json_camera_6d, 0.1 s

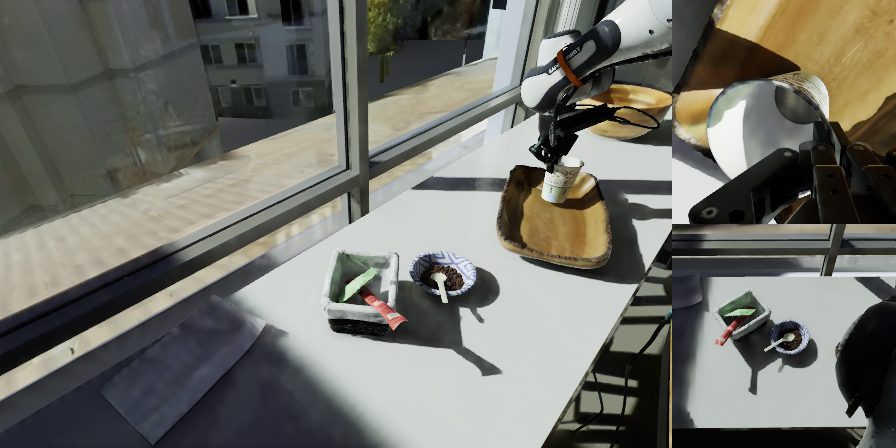R 587 -153 1068, 25 79 56, -93 36 -8, 7. Camera 641, -5 -83 -56
{"arm": {"position": [0.587, -0.153, 1.068], "rotation": [0.264, 0.504, -0.823, -0.930, 0.358, -0.079], "gripper": 0.007}}

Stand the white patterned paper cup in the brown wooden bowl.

{"arm": {"position": [0.589, -0.150, 1.079], "rotation": [0.274, 0.523, -0.807, -0.928, 0.365, -0.077], "gripper": 0.007}}
